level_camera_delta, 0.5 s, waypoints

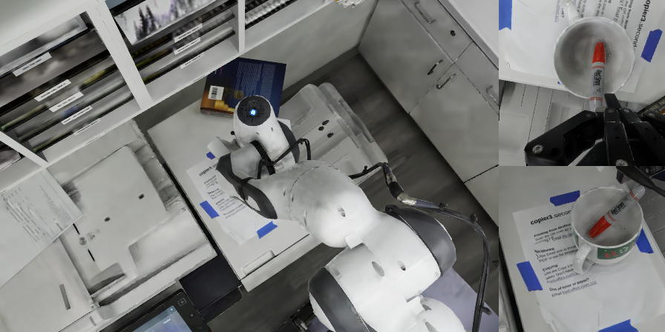R 15 1229 360, 0 100 3, -69 -2 72, 0. Camera 1391, 0 97 25, 100 0 0

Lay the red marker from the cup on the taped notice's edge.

R516510509503512494539
